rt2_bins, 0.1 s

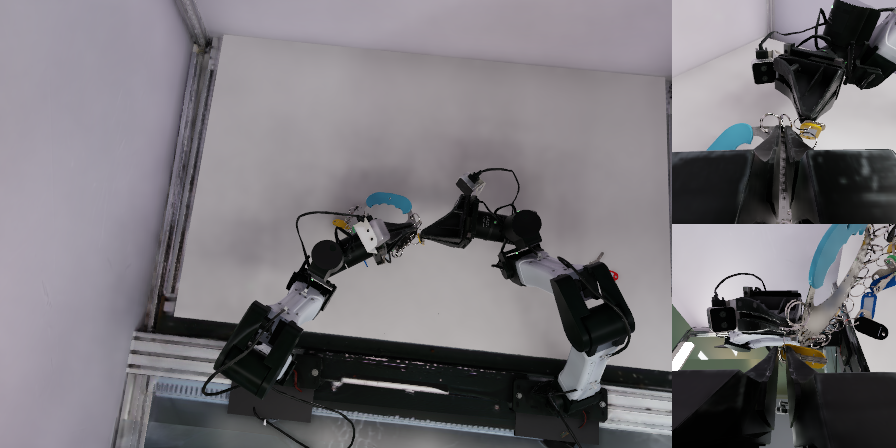R 302 19 173, 8 100 6, -9 7 -99, 3. L 303 64 178, 53 -84 7, -85 -53 6, 2. Camera 11 173 1369, 23 3 -97, 11 -99 0

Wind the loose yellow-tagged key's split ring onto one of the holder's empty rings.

0 128 128 132 129 128 130 255 128 128 131 126 126 127 255
